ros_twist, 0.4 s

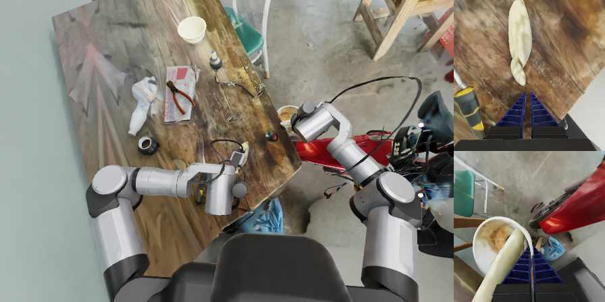R 568 -192 -57, 40 -6 -91, -63 -74 -23, 5. L 318 67 14, 27 -8 -96, -30 -95 -1, 13. Camera 150 1 862, 33 12 -94, 4 -99 -11

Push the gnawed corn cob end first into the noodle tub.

right_twist: {linear: {x: 0.000, y: 0.000, z: 0.000}, angular: {x: 0.00, y: 0.00, z: 0.00}}
right_gripper: {position: 0.001}
left_twist: {linear: {x: 0.068, y: -0.005, z: -0.002}, angular: {x: 0.00, y: 0.00, z: -0.18}}
left_gripper: {position: 0.012}
